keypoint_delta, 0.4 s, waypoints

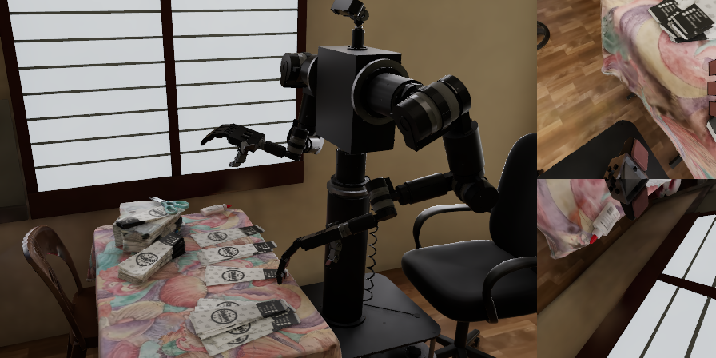R -179 718 2223, -87 38 -32, -35 0 94, 117, tips -37 84 168, 68 210 227, 65 238 202, 65 258 170. L 181 918 1590, -18 75 63, 67 -38 64, 117, tips -33 -92 163, 55 -217 211, 50 -244 186, 47 -261 153. Camera 957, 0 34 94, 100 0 0

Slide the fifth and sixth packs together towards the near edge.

Rt500500499i500500500m500500500r499500500 L502502524495497500505498505t499500500i500500500m499500500r500500500
